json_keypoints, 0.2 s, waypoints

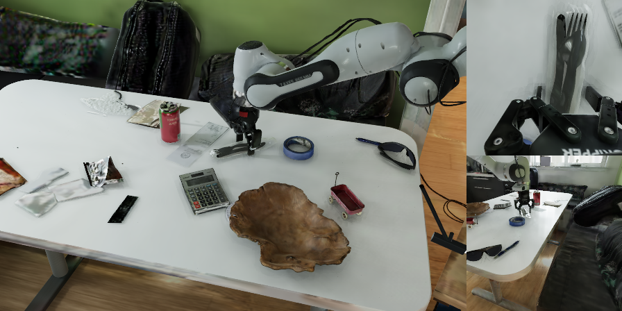R 786 120 7, 2 1 -100, 90 -44 2, 73. Camera 93 1123 872, 48 -65 -59, -80 -60 1
{"arm": {"points": [783.1, 118.9, 127.2, 744.4, 140.6, 6.5, 827.4, 99.7, 8.0]}}

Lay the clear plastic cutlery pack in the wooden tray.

{"arm": {"points": [784.8, 120.5, 131.1, 747.6, 143.0, 10.1, 830.0, 101.8, 12.2]}}
